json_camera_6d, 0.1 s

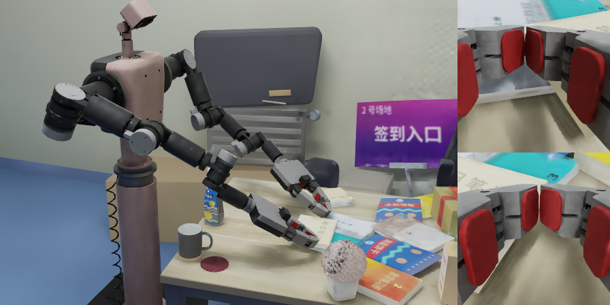R 285 292 1774, 81 46 35, 14 43 -89, 12. L 356 227 1956, 55 68 -49, -74 13 -66, 11. Camera 931, 0 -94 -34
{"right": {"position": [0.285, 0.292, 1.774], "rotation": [0.566, -0.773, -0.288, 0.139, 0.433, -0.891], "gripper": 0.012}, "left": {"position": [0.356, 0.227, 1.956], "rotation": [0.384, -0.720, -0.579, -0.744, 0.131, -0.656], "gripper": 0.011}}

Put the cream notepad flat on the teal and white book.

{"right": {"position": [0.280, 0.296, 1.761], "rotation": [0.568, -0.772, -0.286, 0.130, 0.427, -0.895], "gripper": 0.012}, "left": {"position": [0.361, 0.222, 1.969], "rotation": [0.387, -0.713, -0.584, -0.741, 0.137, -0.658], "gripper": 0.012}}
